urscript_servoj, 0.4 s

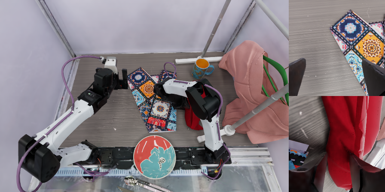R joints 36 123 80 -72 42 50, 277 -215 30, 16 -72 -68, -13 -70 71, 37. L joints -28 69 52 -9 -18 -11, 356 170 222, 90 -13 -42, -12 -99 4, 92. Camera -111 14 857, 49 2 -87, 0 -100 -3
servoj([0.6339, 2.1446, 1.4029, -1.2535, 0.7360, 0.8777]) # right
rq_move(153) # right
servoj([-0.4891, 1.2062, 0.9158, -0.1585, -0.3148, -0.1924]) # left
rq_move(0) # left

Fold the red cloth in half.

servoj([0.6451, 1.8934, 1.5074, -1.4699, 0.7128, 0.7770]) # right
rq_move(212) # right
